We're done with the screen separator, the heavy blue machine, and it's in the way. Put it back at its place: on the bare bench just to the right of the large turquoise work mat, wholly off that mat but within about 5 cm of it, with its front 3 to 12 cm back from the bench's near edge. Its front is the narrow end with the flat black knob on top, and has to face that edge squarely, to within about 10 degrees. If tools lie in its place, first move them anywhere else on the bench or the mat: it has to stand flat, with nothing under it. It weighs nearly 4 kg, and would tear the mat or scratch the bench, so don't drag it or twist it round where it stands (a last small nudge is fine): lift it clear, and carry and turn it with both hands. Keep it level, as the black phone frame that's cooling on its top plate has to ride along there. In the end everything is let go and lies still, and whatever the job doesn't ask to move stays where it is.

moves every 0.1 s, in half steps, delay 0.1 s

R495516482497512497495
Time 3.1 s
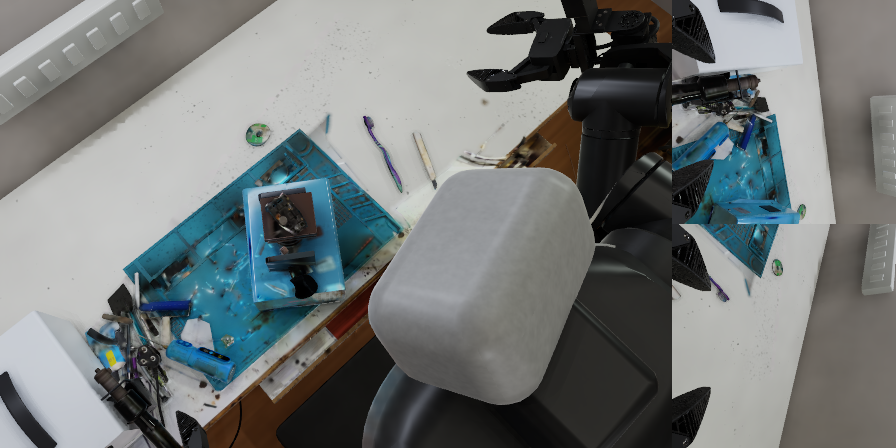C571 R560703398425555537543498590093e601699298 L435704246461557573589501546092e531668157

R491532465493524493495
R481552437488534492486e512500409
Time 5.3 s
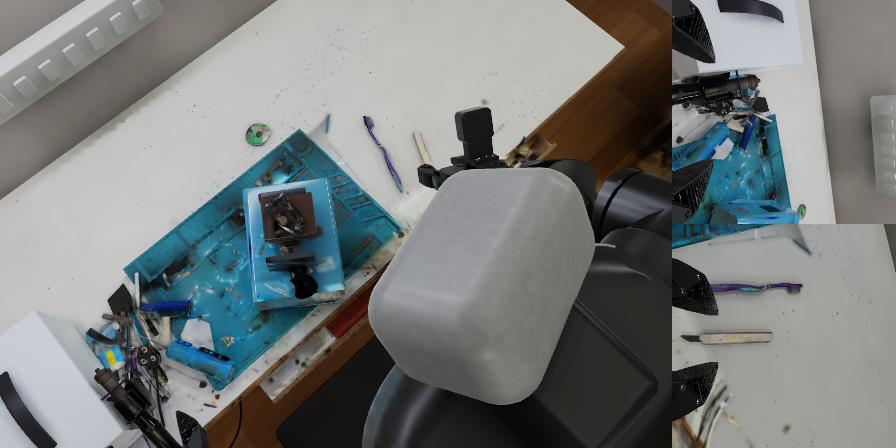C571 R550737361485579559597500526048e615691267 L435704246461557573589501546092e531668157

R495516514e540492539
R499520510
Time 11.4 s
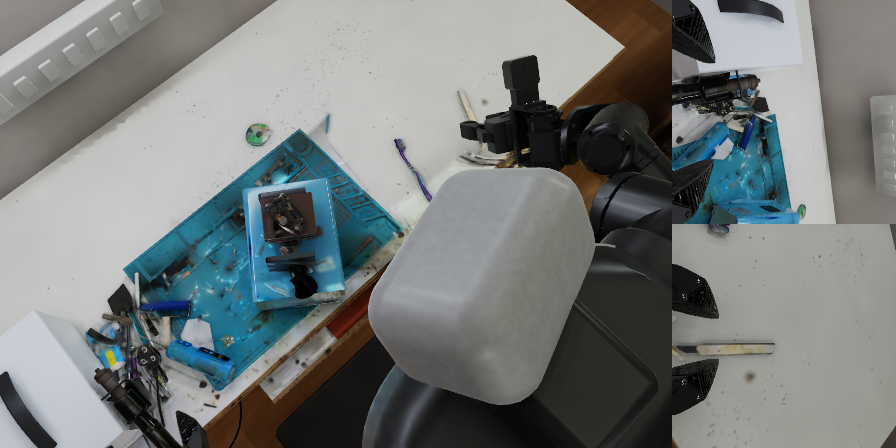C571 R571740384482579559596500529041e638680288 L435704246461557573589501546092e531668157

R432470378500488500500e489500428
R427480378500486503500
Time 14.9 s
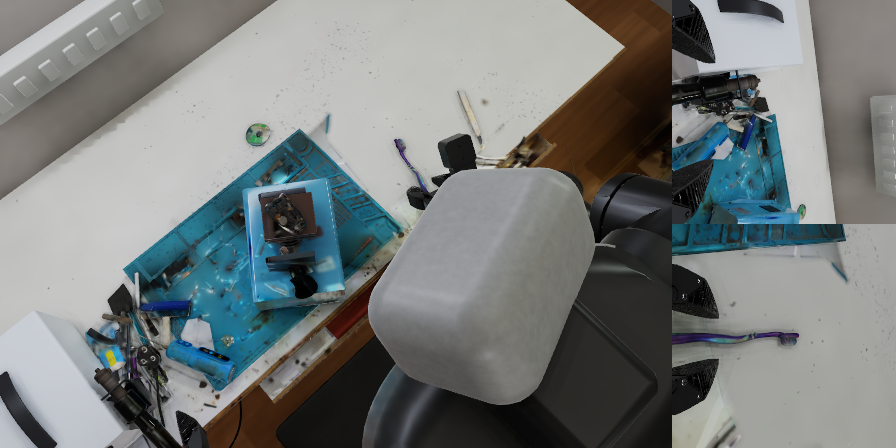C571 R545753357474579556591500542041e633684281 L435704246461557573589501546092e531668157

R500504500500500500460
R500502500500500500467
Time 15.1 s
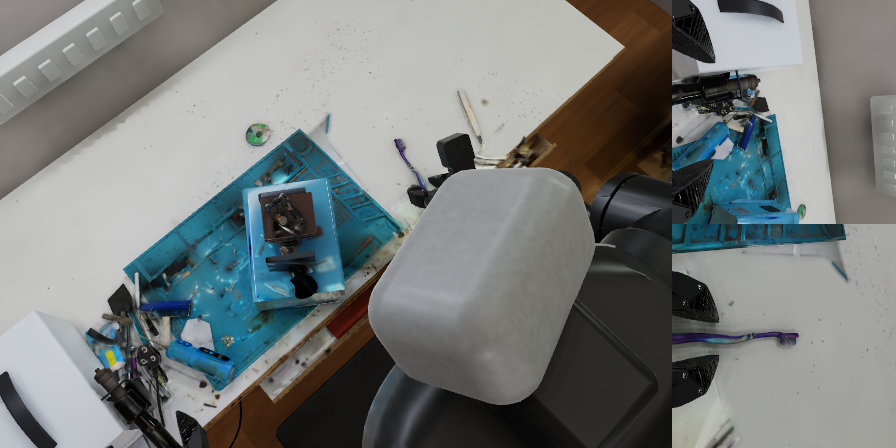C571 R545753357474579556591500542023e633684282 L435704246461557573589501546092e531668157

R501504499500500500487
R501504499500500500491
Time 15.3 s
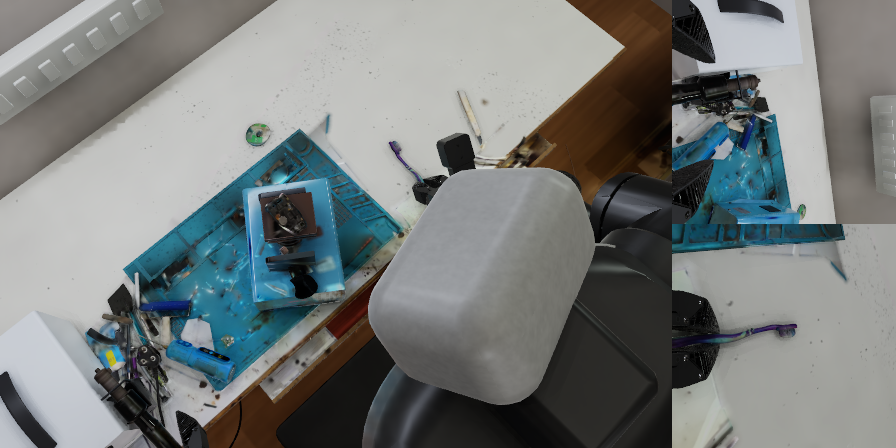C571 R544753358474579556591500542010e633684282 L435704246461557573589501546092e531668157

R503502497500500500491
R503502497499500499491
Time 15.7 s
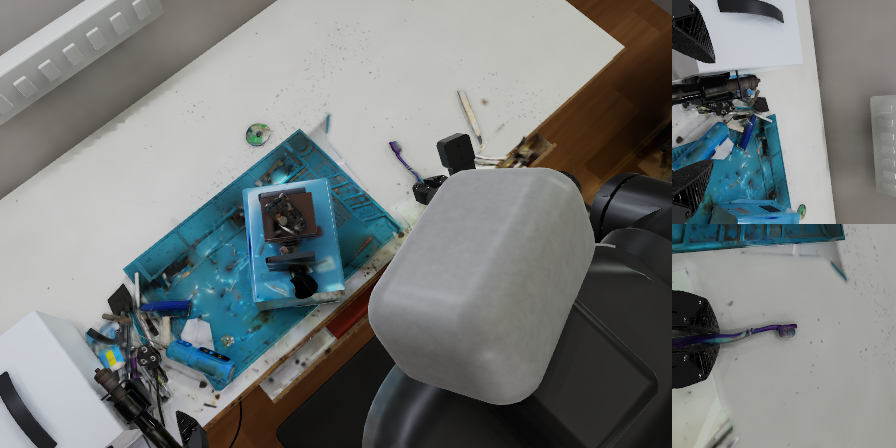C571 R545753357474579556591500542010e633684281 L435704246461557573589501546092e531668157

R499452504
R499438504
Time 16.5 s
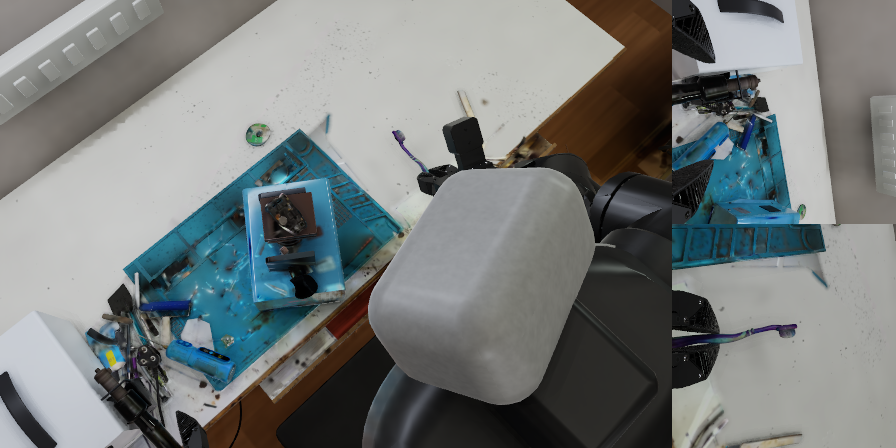C571 R545740357474579555591500542010e633684282 L435704246461557573589501546092e531668157

R499496501
hold
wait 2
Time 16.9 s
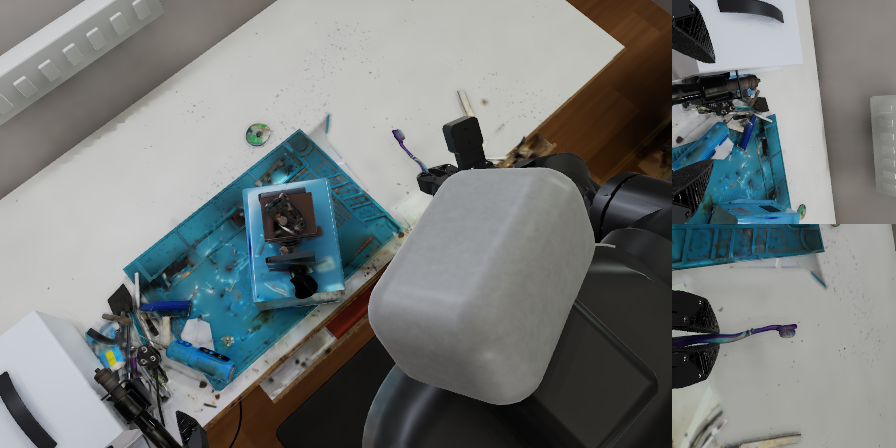C571 R545739357474579555591500542010e633685282 L435704246461557573589501546092e531668157

hold
R500500533
R502500564
R505496609
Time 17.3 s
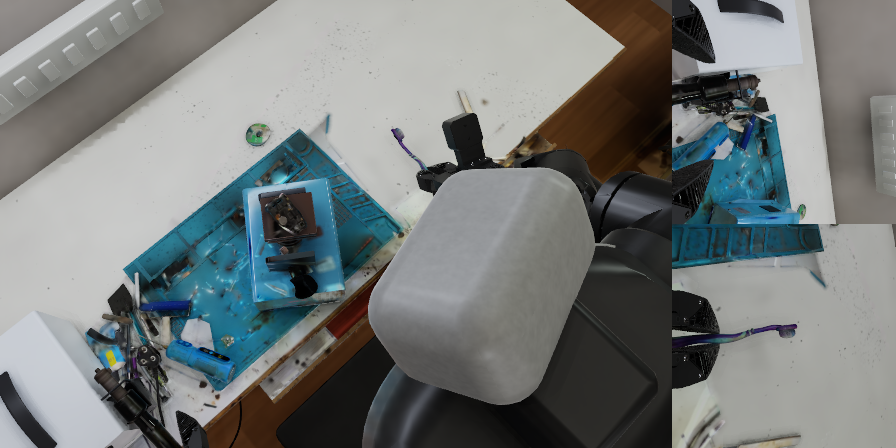C571 R545740360474580555591501542010e632685285 L435704246461557573589501546092e531668157

R503496629
R505494647
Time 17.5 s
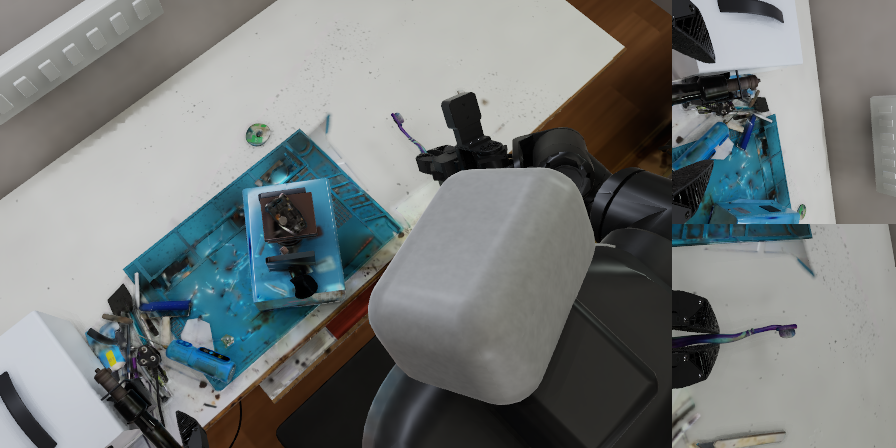C571 R545740374474580555591501543010e629687295 L435704246461557573589501546092e531668157

R504494648e459508597
R504492651e457500599
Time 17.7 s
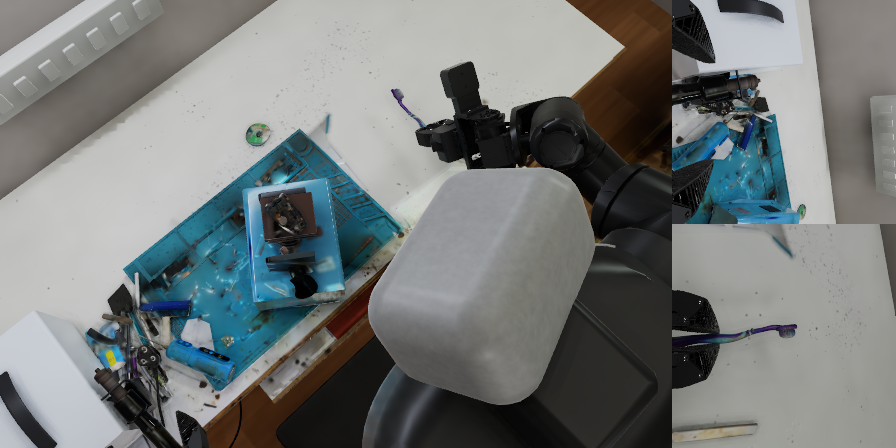C571 R545740388474580555590500543010e625688305 L435704246461557573589501546092e531668157

R503490650
R505498647
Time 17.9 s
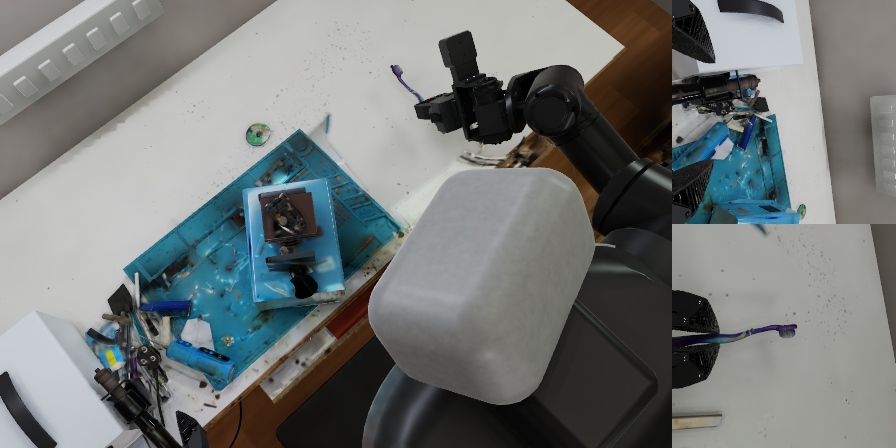C571 R546740399473579555591501543010e622688312 L435704246461557573589501546092e531668157

R503508637
R502540593
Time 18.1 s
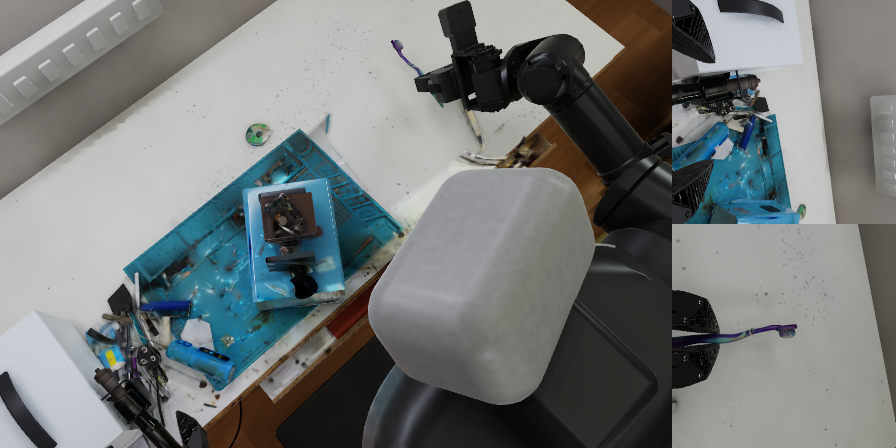C571 R546741416473579555591501542010e619684323 L435704246461557573589501546092e531668157

R502564552
R502572510e481512497
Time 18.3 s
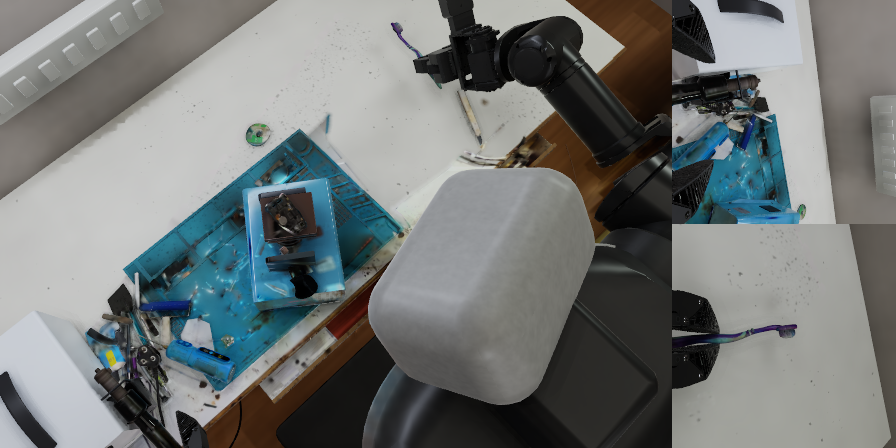C571 R546744422473578556591501542010e617683327 L435704246461557573589501546092e531668157

R501552501e487514491
R497526497500500500526
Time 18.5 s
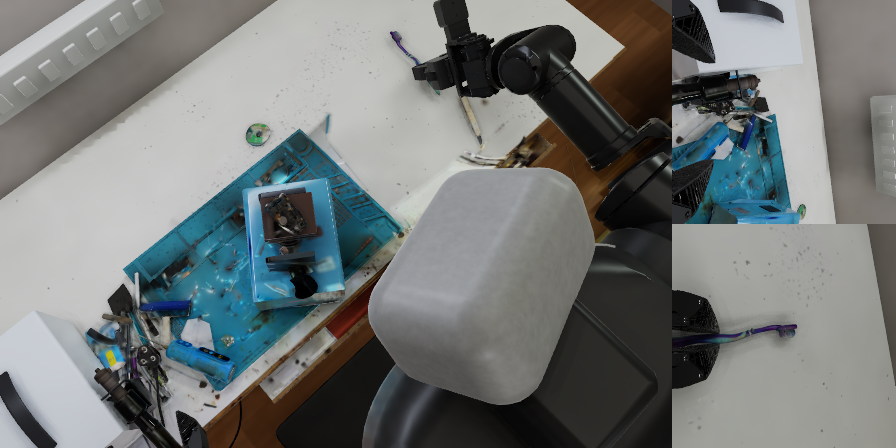C571 R547751423474579556591500542010e615684327 L435704246461557573589501546092e531668157

R500510500500500500526
R500504500500500500522
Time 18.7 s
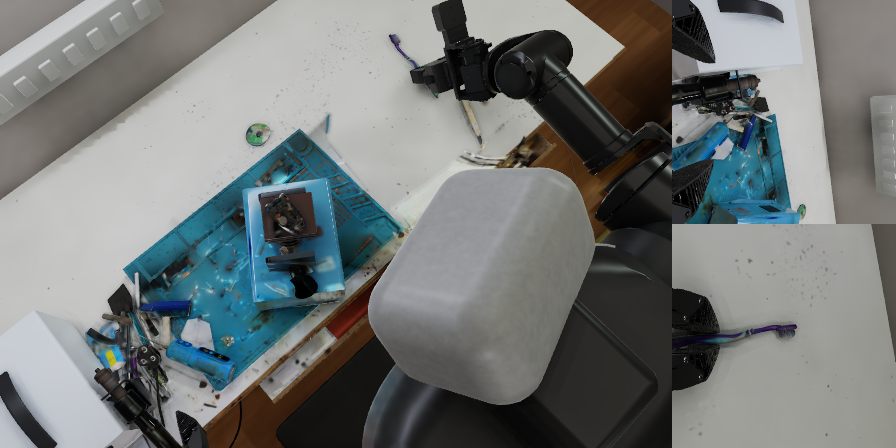C571 R546753423474579556591500542019e615685326 L435704246461557573589501546092e531668157

R501504499500500500509
hold
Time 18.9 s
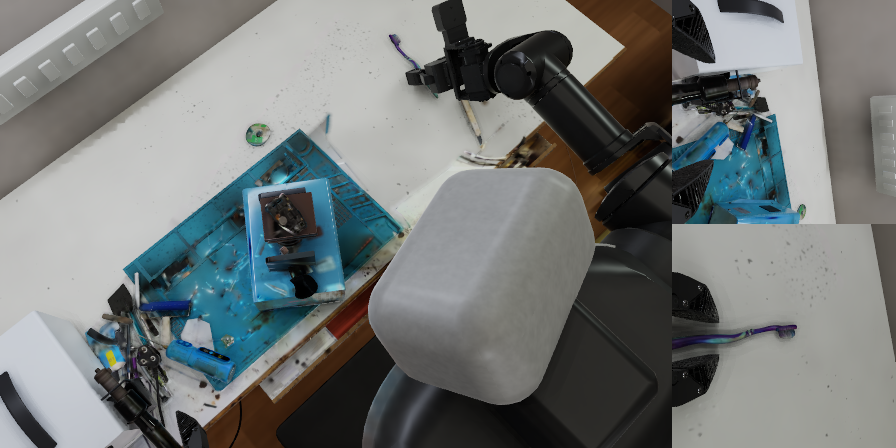C571 R546753423474579556591501542033e615685326 L435704246461557573589501546092e531668157

R501504499
hold
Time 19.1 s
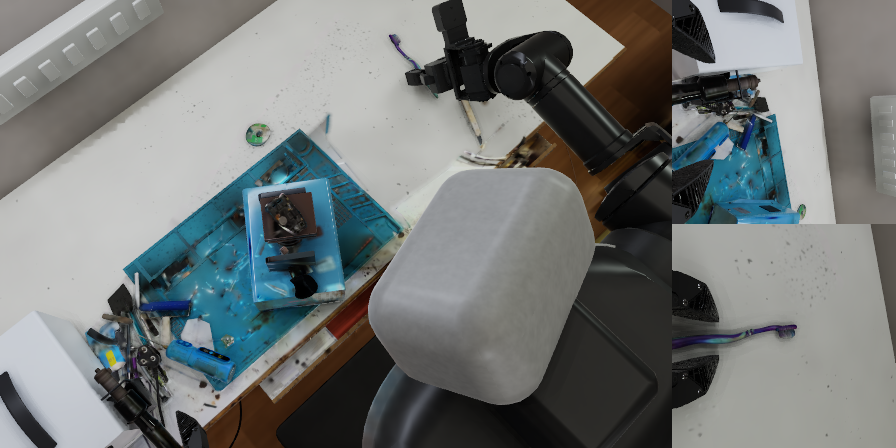C571 R546753423474579556591501542034e615685326 L435704246461557573589501546092e531668157

hold
R509478481 L505504518503512500489
R516454464 L511508536504522501489
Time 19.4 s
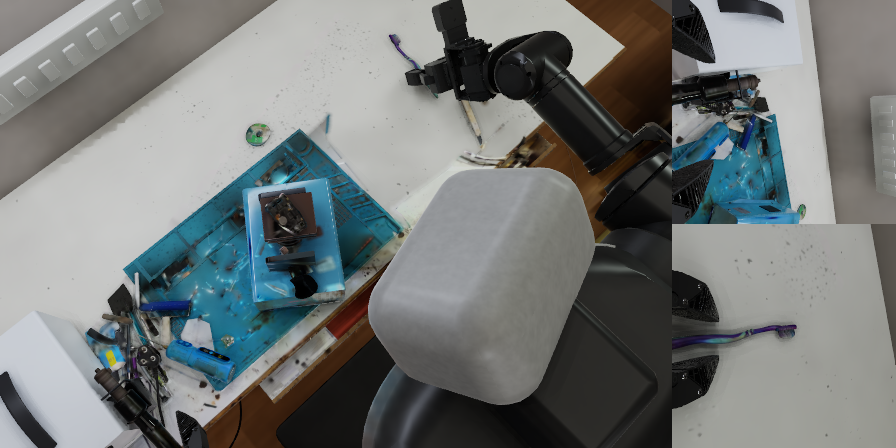C571 R547752421474579555591500542034e616685325 L435704248463556574590501544091e529668156

R511426440506496503500 L519514557506534500472e421484459
R505416419510492507500 L525516571508544500476e397488459
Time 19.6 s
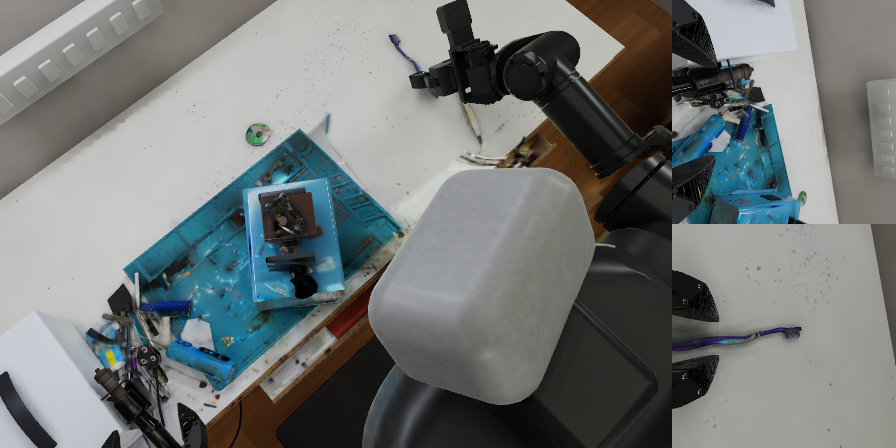C571 R548747417474579556591500542034e619685322 L436704251469554578593500537083e525667154

R476436392516480515488 L528522573506550500463
R457458383524472518488 L527524578507550498473
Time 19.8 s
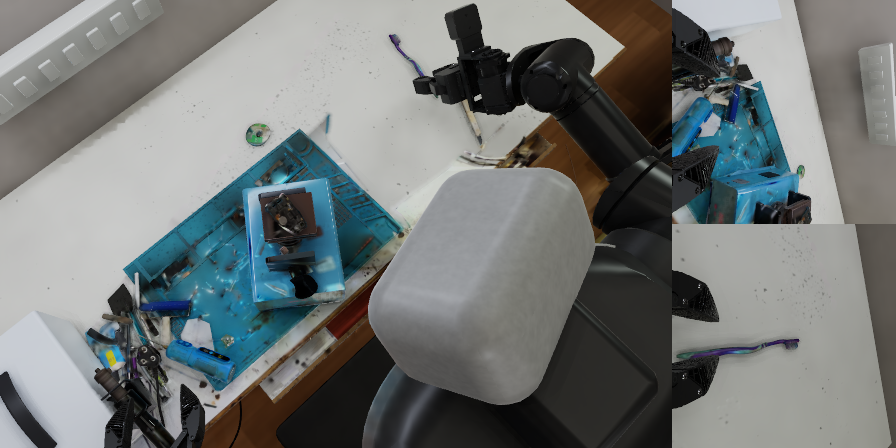C571 R547739409468575558589501546033e625685315 L439706259482552583598500521064e515666150

R444478367524468518480e563484385 L527518583508552500462
R443484363522468517486e552478391 L526520582510552501473
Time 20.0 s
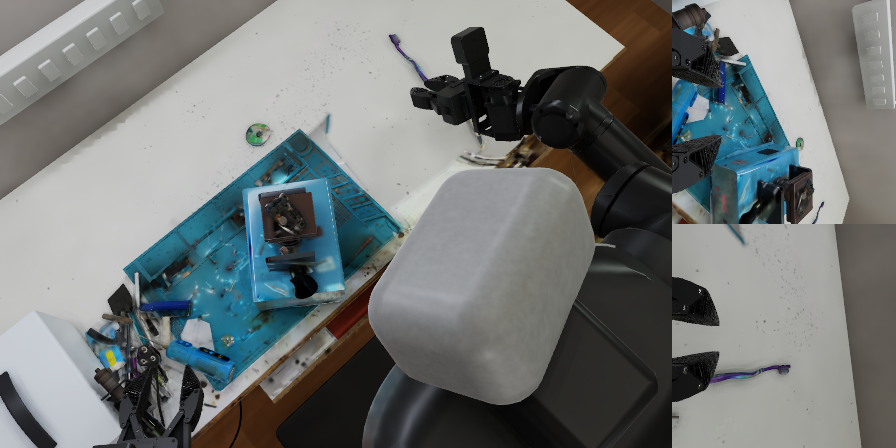C571 R541734398457566562583502555024e632683305 L442708267498550587600499503044e503668150

R440482363521468519485 L525520584510552501461
R440482363521468519491 L525522584508550500472
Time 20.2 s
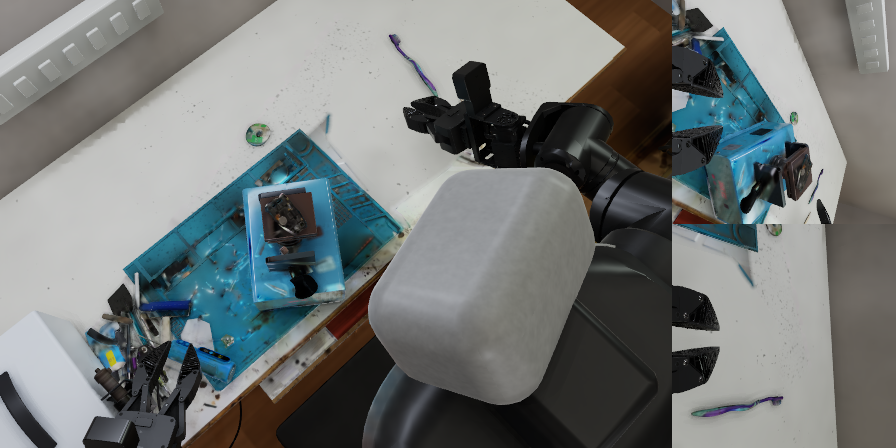C571 R535731386446557562576502565013e637681295 L445709275514546587599500484022e491670153

R440484363519470517489 L528520589507550501484
R440486363518472516494e515478435 L529522593509550502500
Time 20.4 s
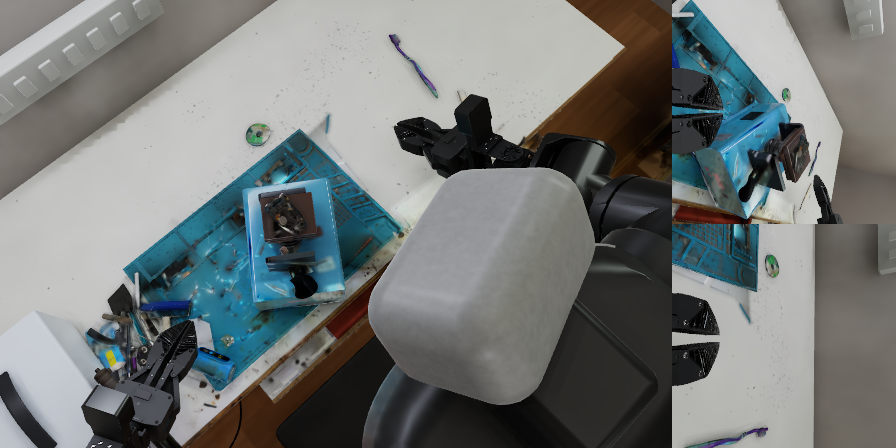C571 R527728370433545559567500574002e641677287 L448712285533543584593500463000e475673160

R439482365518472516500e505486440 L530522599510552501500
R439482367517474517500 L531524600508552500500
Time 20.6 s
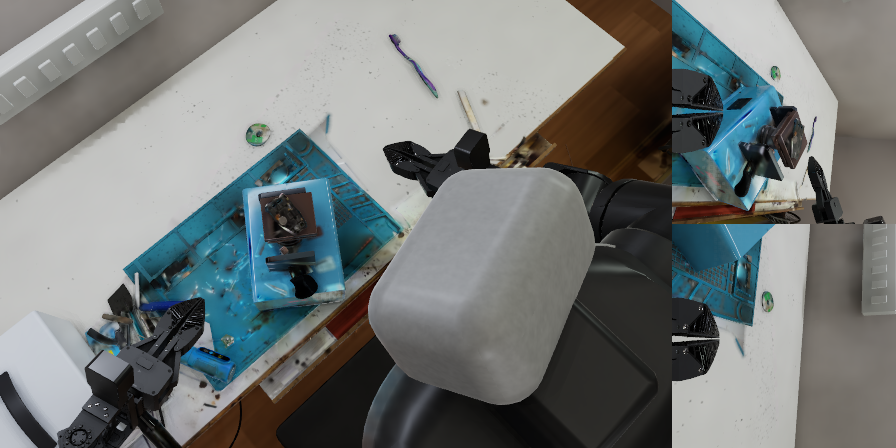C571 R522726360427539557561499579000e642675282 L451713292544541580587502450000e468675168

R440482372518476516500 L528522603507550501500
R440482372516474515500 L530518605510550501500
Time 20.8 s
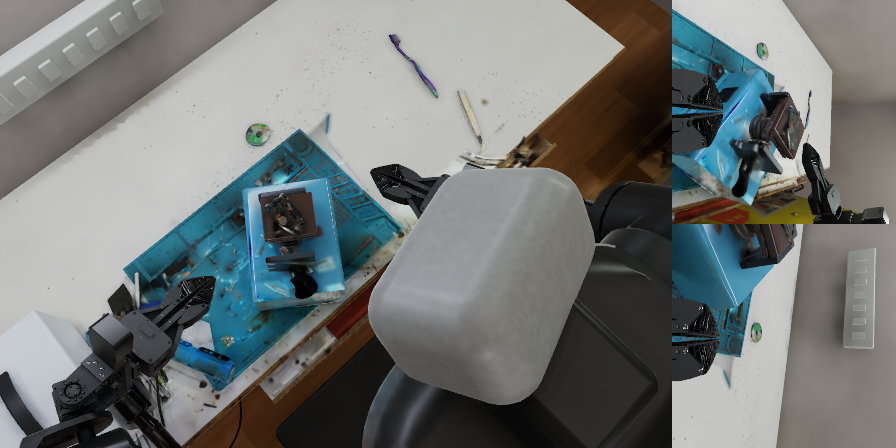C571 R516723347420530552554496584000e642675278 L454716301558539571576504435000e460680181

R438488389515476513500 L532518596510542501500
R438494407513480512500e469526478 L535522590508534500500
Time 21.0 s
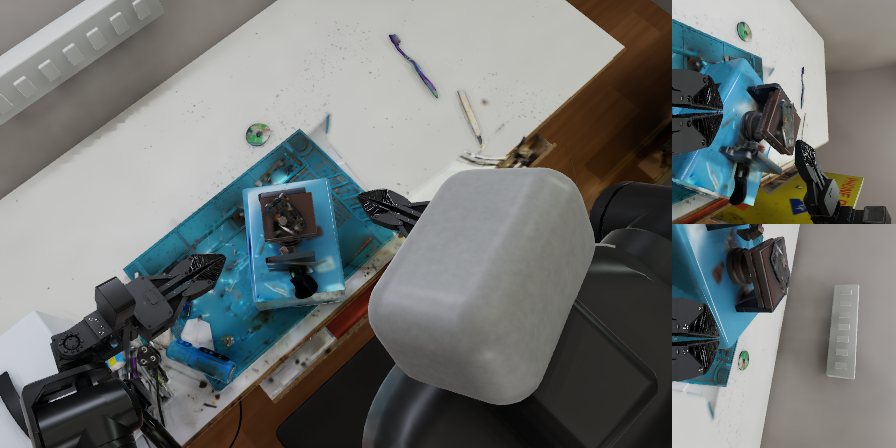C571 R510721335414523546546493588000e642675277 L457718311570537561564507423000e456683197

R442506454508488509500e459536482 L536526565504520498500
R450518490503496505500 L535526545501508499500
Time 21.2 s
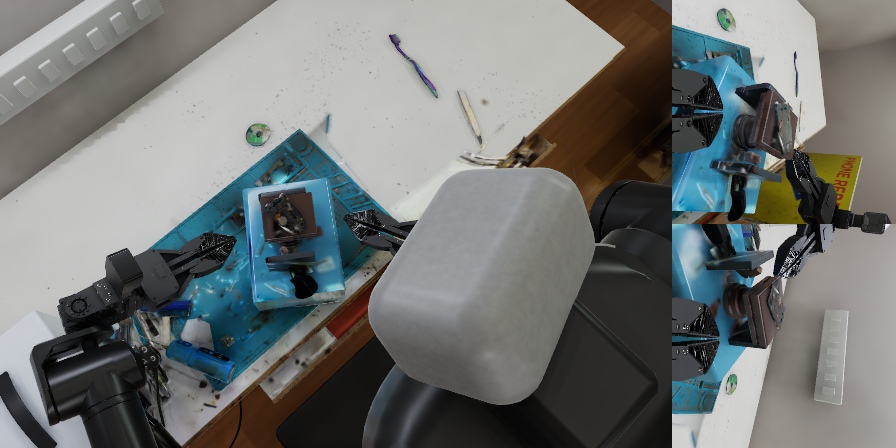C571 R504722327411518542541491591000e639678275 L461720318576536554555509417000e455685209

R472510510 L519516517
R488498505 L507504507
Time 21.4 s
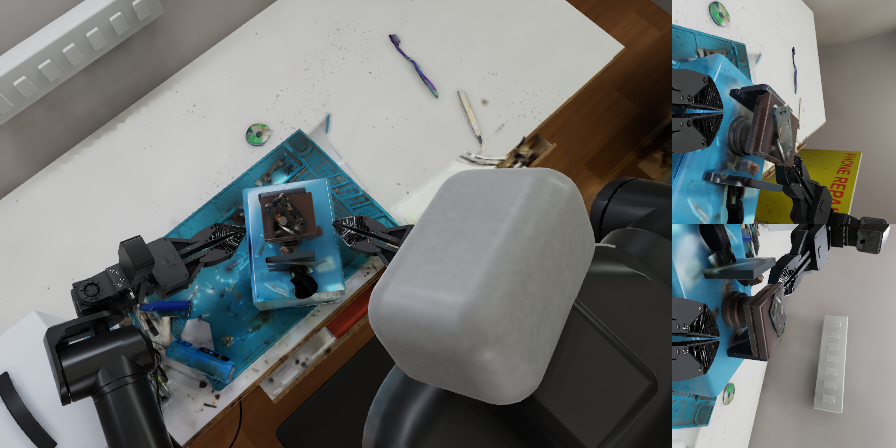C571 R500724326410516541540491591000e635681275 L464723322577536553554508416000e456686214

R497496503
R497496503
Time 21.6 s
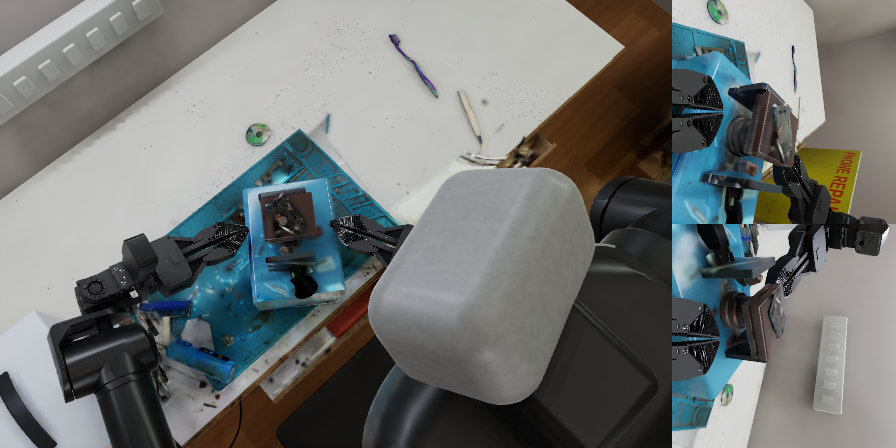C571 R500724326410516541540491591000e634681275 L464723322577535553554508416000e457686214

R499496504
R499496504
R499496504
R499498501
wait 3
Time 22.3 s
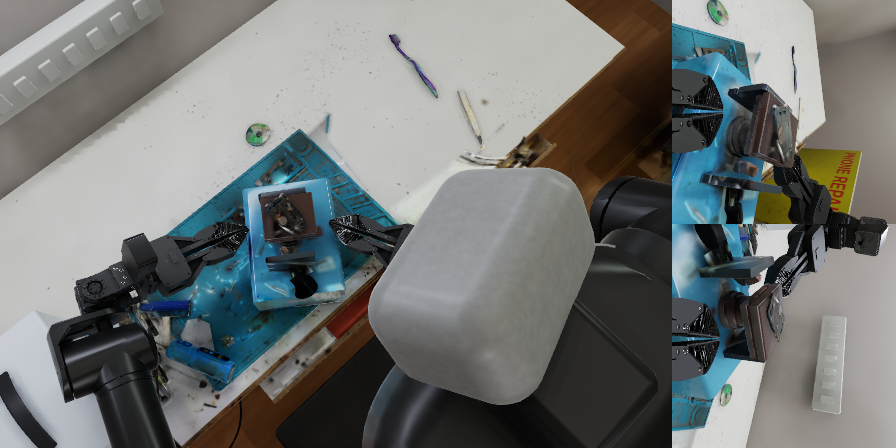C571 R499723327410516541540490591000e634682275 L464723322577535553554508416000e457686214

R488498508 L513500509501498499500
R475498516 L528502517501498496500
R459500522500498500500 L545504524505498488500
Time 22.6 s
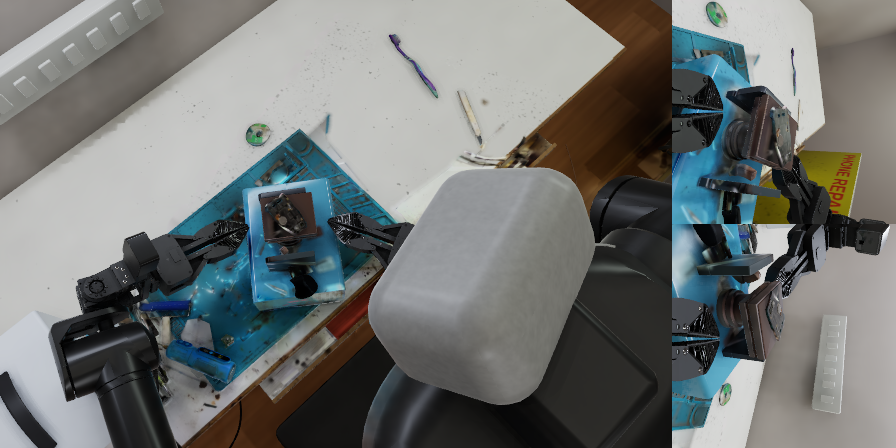C571 R498723328410516541540490591000e633683275 L465723324577535554555509417000e457687215

R449504524 L551508530510498482500
R450504523 L548512527512500481500
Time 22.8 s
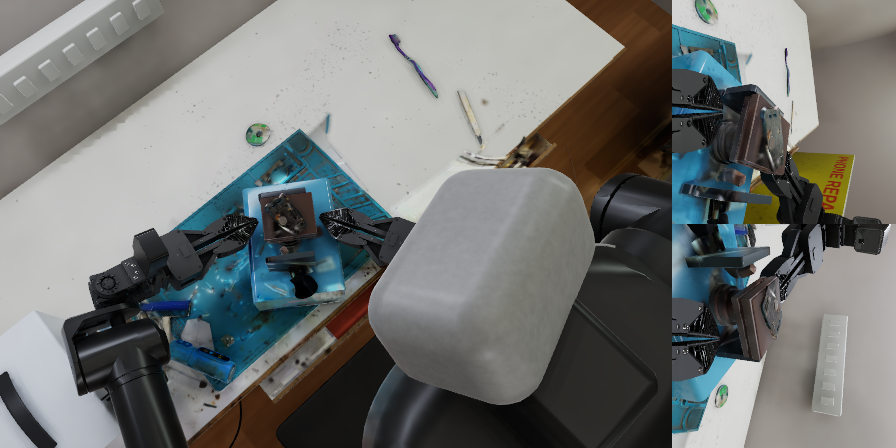C571 R494724330410516541539490591000e630685277 L470723327578530555555509417000e460688216

R456504517 L541514523509500484500
R468506512e477518525 L528510517505500488500
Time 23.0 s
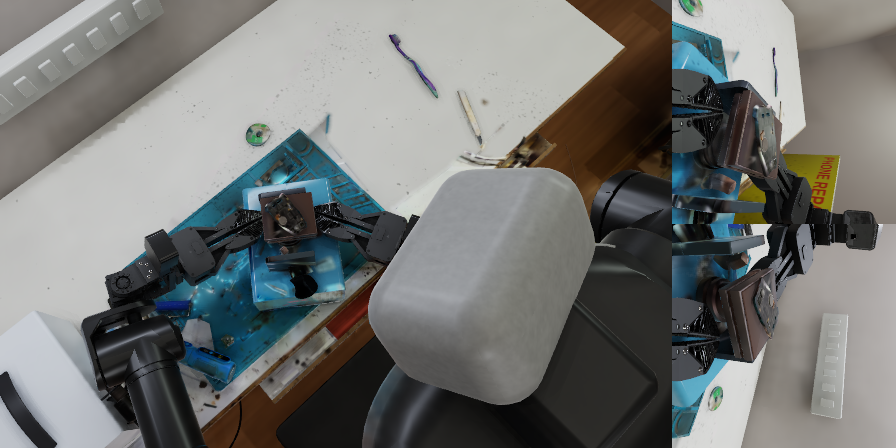C571 R488724333410516541539490591000e625689279 L475724330580522557556509418000e463690220

R476504508e486512528 L521506513504500493500
R487500502 L510496507
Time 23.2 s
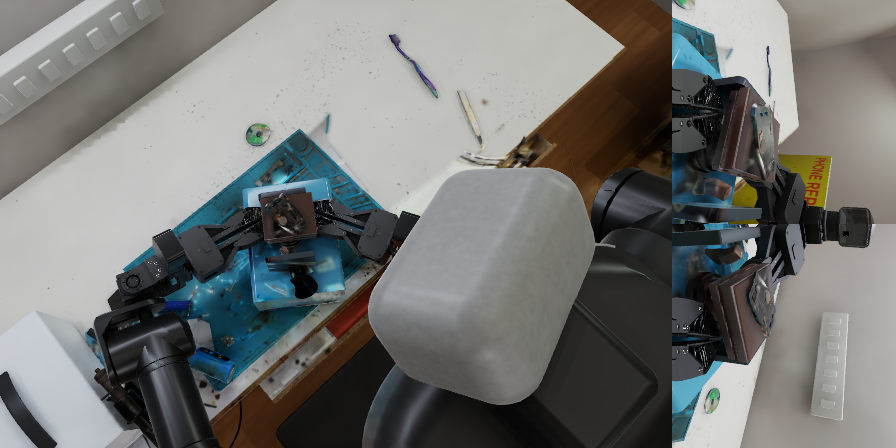C571 R486724334410515541540490591000e624690281 L477725331580519557557509418000e465691222

R494496497 L506488503
R496484499500498503500 L506480503503502497500
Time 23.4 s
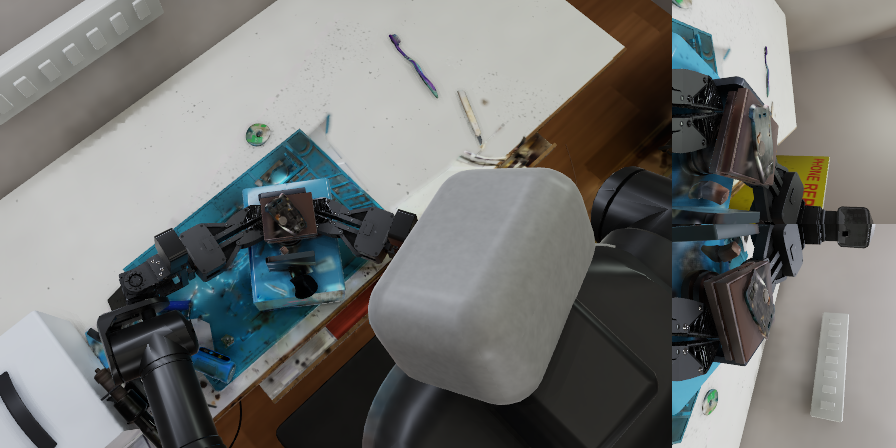C571 R485724334410515541539490591000e623691282 L477724332580518557557509418000e465691222

R494474500502498504500 L503480503
R493468502502498507500 L503474505505500497500
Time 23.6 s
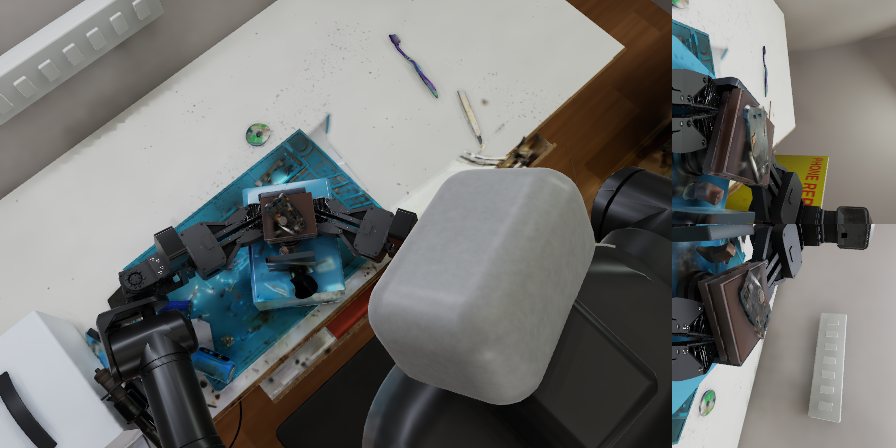C571 R485723334410515540539490592000e624690282 L478724332580518557557508418000e465691222

R490458502503500508500 L505466507508500500500
R487448502503500511500e502500515 L505458510510502498500
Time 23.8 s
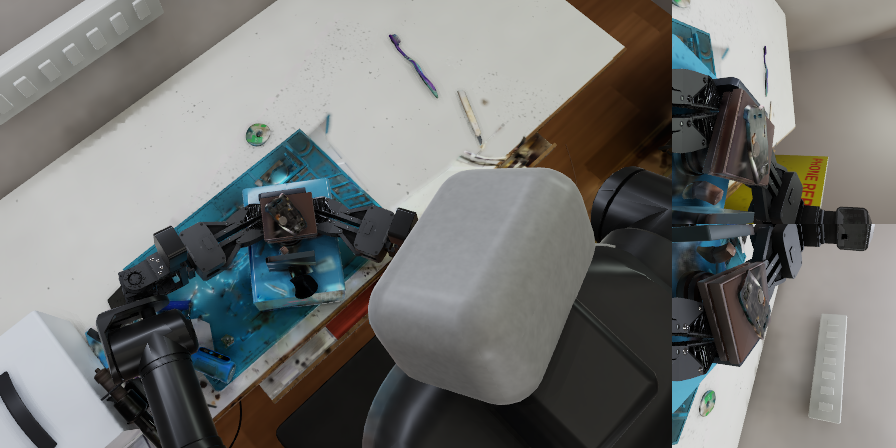C571 R485723334410515540539490592000e624690282 L478724332580518557557508418000e465691222

R486438504505500512500e502500518 L506448511513502498500
R485428502505498512500 L506438511511502497500e487494494
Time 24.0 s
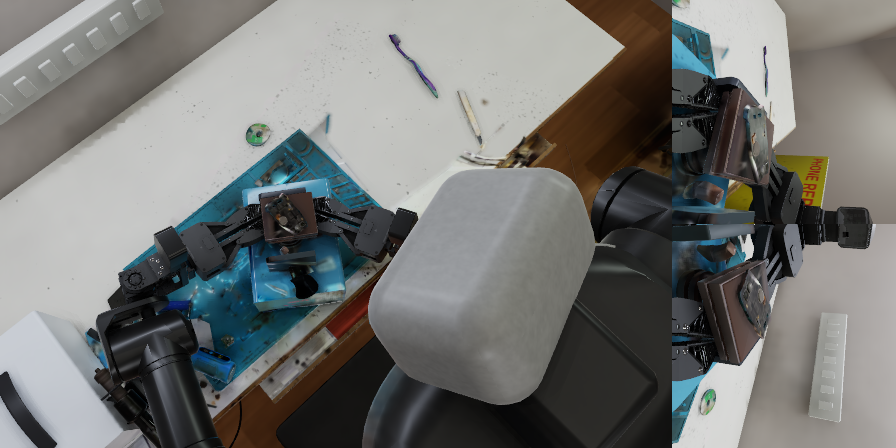C571 R485722334410515540539490591000e624690283 L478723332580518557557508418000e465691221

R486420501503498511500 L505432510510502498500e485492490
R492420503502496510500 L512432511508502500500
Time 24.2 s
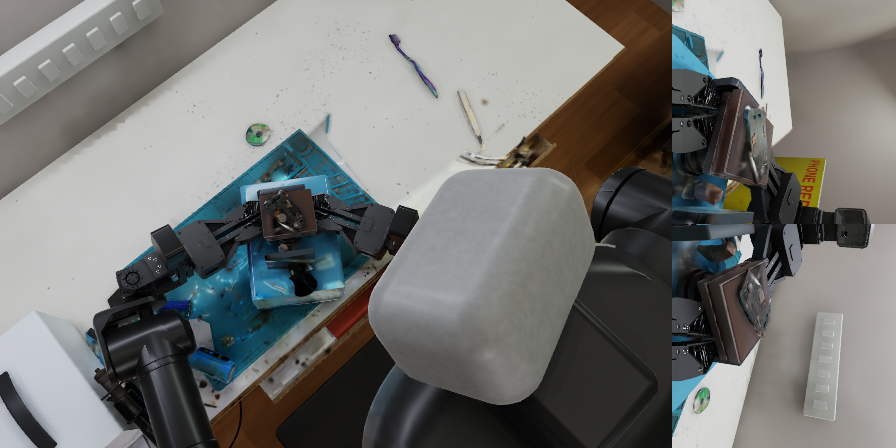C571 R485719335410515540539490591000e625690284 L477720332580518558557508419000e464691220

R498420509502496510500 L518430516510500498500
R505420521503492511500 L527430527511496497500
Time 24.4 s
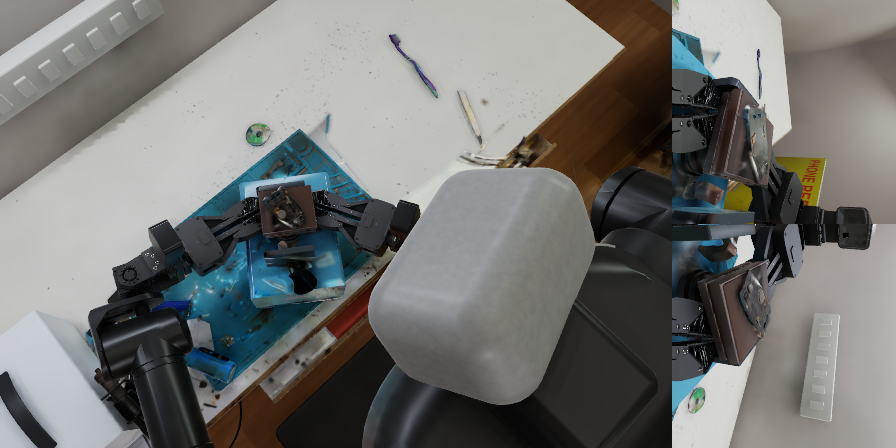C571 R485716335409515539538490592000e626689285 L478716333579518558558509419000e463690219

R512424529503490511500 L534434533508494497500
R522434547505486510500 L547442547508490497500
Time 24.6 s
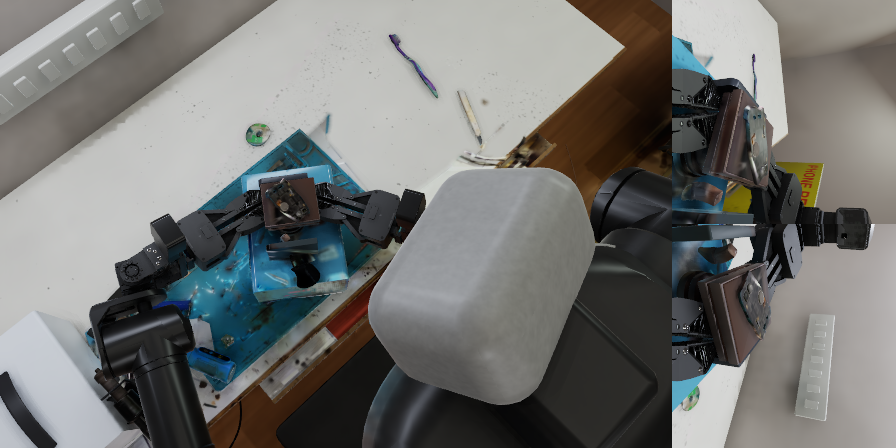C571 R486713337408515537536491593000e628688287 L479713335577518561560509421000e464691218

R532442558505482510500 L556446555510488498500
R541450569506480508500 L566454564511486497500
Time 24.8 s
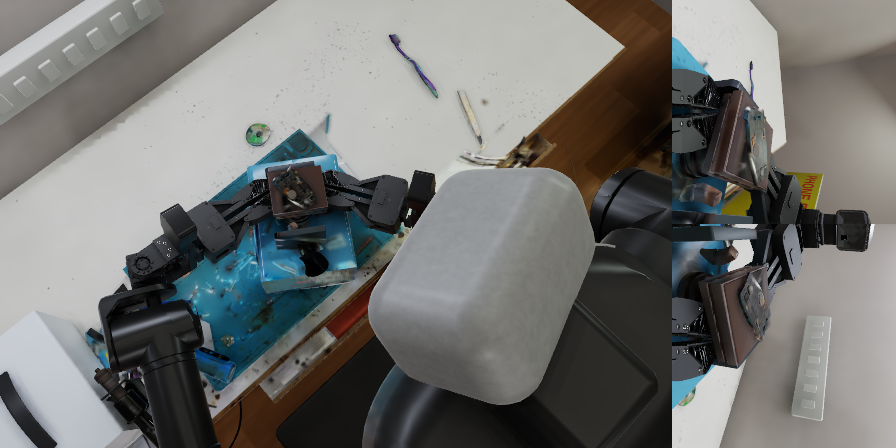C571 R489710342406515531530491595000e631686292 L482711340574518565564509424000e465692218

R543458576506480508500e519480544 L572458567511484497500
R545464578506478508500e511484542 L573460568510484495500
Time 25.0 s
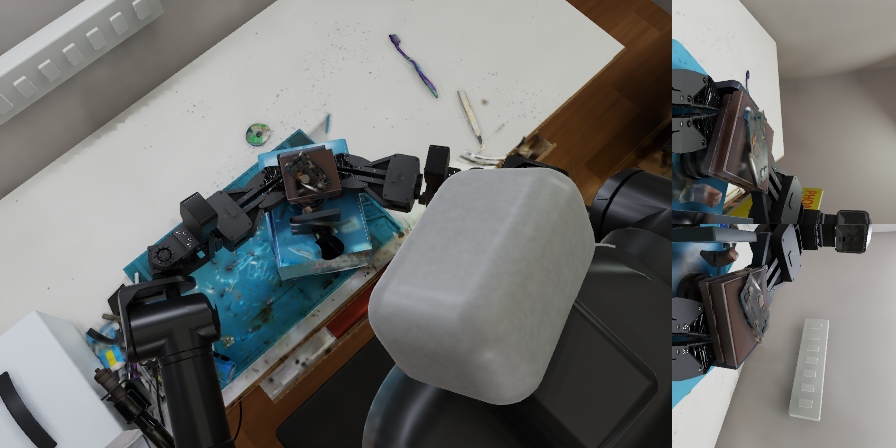C571 R494709348404514524523491597000e634683297 L487710347569518570570510429000e469693219

R544466580506478508500 L576456568510484495500
R543464581507480507500 L575452569512484495500
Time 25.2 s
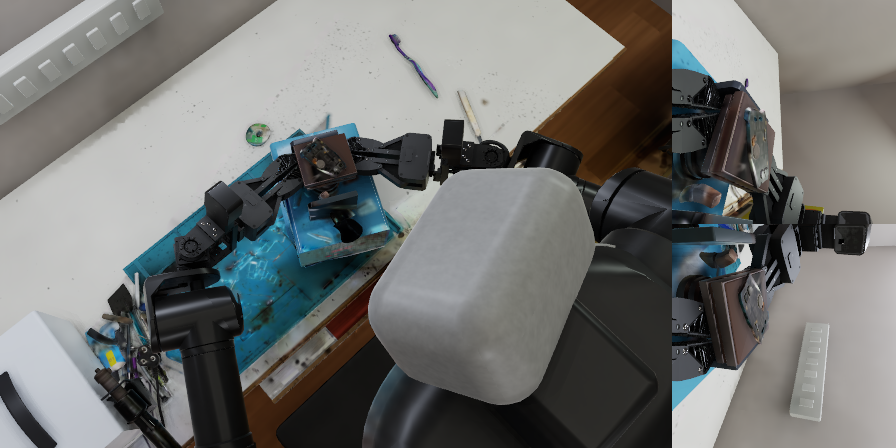C571 R499710355402514516515491599000e635681301 L492711353563518575575509434000e473695220

R541464583507480507500 L576448571512484495500e529506531
R543466581506480508500 L578448569512484495500e522502533
